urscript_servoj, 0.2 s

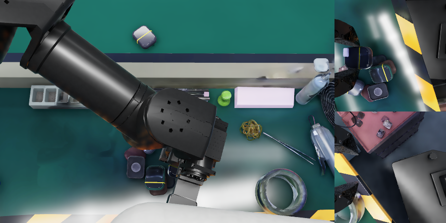R joints -47 -81 84 -139 41 -7 71, 210 -253 68, 0 -2 -100, 30 95 -2, 54. L joints -88 29 -121 -123 -20 14 -72, 273 63 65, -1 12 -99, -5 99 12, 43. Camera 141 47 864, 28 10 -95, 34 -94 0
servoj([-0.8147, -1.4058, 1.4667, -2.4207, 0.7100, -0.1306, 1.2425]) # right
rq_move(107) # right
servoj([-1.5406, 0.5118, -2.1170, -2.1409, -0.3420, 0.2427, -1.2617]) # left
rq_move(137) # left

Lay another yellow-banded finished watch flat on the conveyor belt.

servoj([-0.7869, -1.2548, 1.2570, -2.3729, 0.5668, -0.2326, 1.3615]) # right
rq_move(104) # right
rq_move(172) # left
